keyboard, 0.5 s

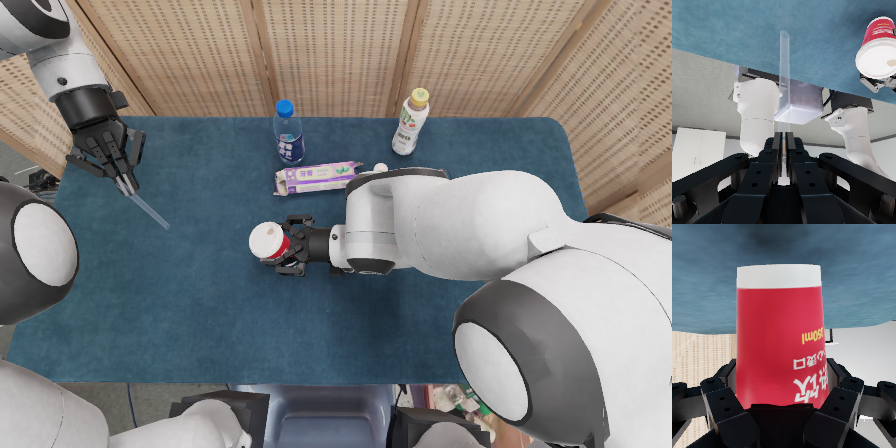R -139 772 262, -94 31 12, -14 -3 -99, 70. L -353 558 296, 34 59 -74, 91 0 42, 3. Camera 864, 1 93 37, 100 -1 0

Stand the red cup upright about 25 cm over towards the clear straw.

R> d1 r1 j1 x1 L> x3
